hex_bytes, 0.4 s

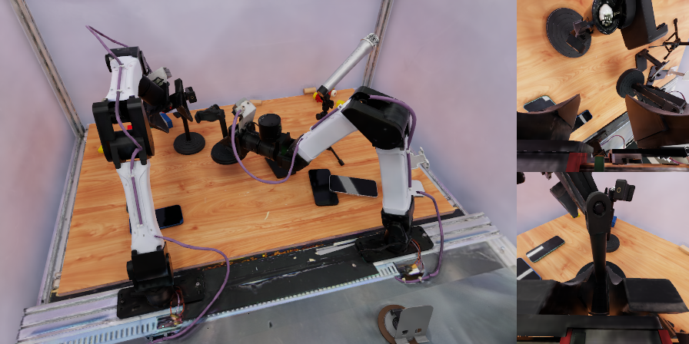R -98 635 778, -80 9 59, 59 -3 80, 17. L -244 602 821, 45 82 35, 88 -48 -2, 85. Camera 779, 0 70 71, 100 0 0

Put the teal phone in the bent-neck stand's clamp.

5747D399180A82D802FFF5CB3C789BB1564B6E6000
